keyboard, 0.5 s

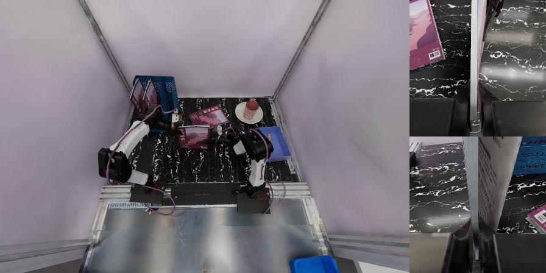R 3 878 474, -99 4 11, 11 3 99, 4. L -129 776 476, 86 50 8, 9 0 -100, 5. Camera 975, 1 86 50, 100 -1 0

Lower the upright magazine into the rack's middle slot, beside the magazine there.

R> f2 s1 z19 L> d1 x5
